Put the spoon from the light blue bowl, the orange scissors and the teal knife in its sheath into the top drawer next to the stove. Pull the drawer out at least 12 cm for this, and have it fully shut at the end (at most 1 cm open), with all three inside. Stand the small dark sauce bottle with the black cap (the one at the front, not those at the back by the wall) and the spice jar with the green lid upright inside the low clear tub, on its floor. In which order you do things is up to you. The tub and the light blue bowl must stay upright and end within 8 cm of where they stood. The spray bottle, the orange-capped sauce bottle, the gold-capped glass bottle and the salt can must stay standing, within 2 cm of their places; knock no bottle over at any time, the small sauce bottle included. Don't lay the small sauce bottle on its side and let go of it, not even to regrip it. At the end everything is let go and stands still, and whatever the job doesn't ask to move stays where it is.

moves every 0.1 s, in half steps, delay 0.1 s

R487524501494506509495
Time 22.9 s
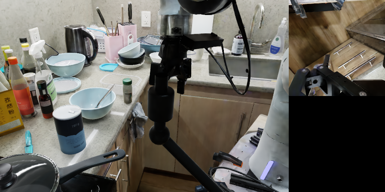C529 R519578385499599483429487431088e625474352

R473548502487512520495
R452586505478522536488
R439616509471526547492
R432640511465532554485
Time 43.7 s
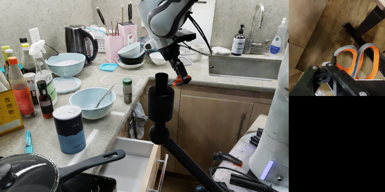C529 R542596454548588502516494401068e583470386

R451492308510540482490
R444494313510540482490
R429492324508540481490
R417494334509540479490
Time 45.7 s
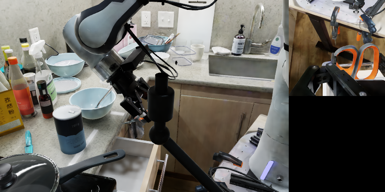C529 R510594392567573486471508404068e561477382

R506500499
R504502501
hold
hold
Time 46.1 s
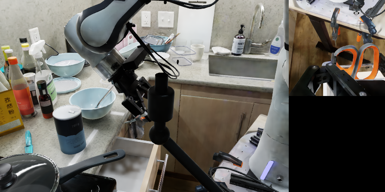C529 R511594391567573486471508405068e562477382

R498504502
R496504501
R496504501
R496504501
R498502502
hold
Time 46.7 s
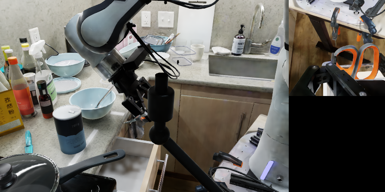C529 R511594392567573486471508405068e562477382

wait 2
R500526500
R500550500
R500586500
R500612500
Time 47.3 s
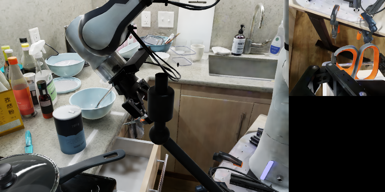C529 R511597392566574486471508405068e561477382

R493628503500500498490
R487634505502500500490
R469626509506500512490
R454614514508502520490
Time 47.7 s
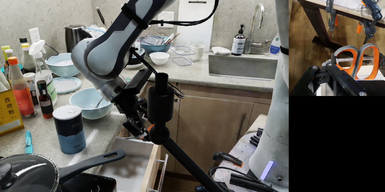C529 R510615391564575485470506405068e554482385

R443600518512502529490
R436588520515502534490
R436582518514502536490
R439582517514502536490
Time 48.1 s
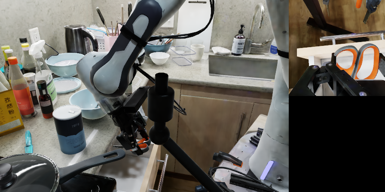C529 R501631394550586487467504406068e549486387

R447584515514500536490
R454588514515500534490
R467592509513498532490
R478592505513496532490
